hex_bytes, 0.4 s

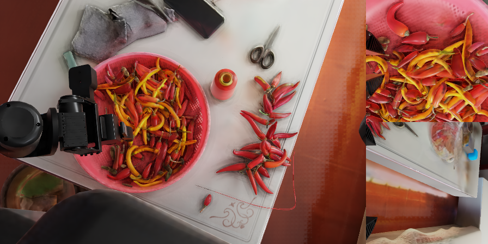R 435 769 161, 8 59 80, 99 2 -11, 94. L -149 877 126, 21 98 3, 97 -21 14, 30. Camera 967, 0 98 18, 100 0 0

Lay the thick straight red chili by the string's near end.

8008008008008008000009CF5F39377C1825743AB0
